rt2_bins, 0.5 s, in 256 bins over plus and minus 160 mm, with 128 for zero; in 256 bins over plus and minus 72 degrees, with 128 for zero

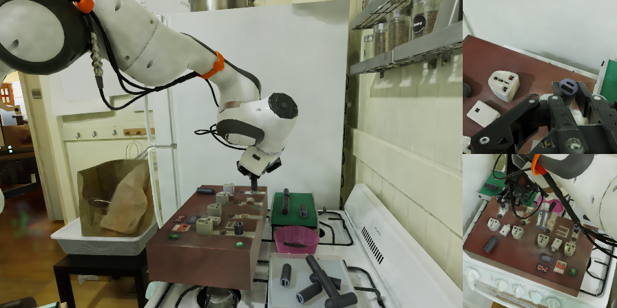R 670 223 178, 17 74 -65, 98 -21 2, 21. Camera 278 -530 420, 38 90 -20, 92 -39 -4

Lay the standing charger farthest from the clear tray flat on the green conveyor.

0 127 128 127 128 128 128 254
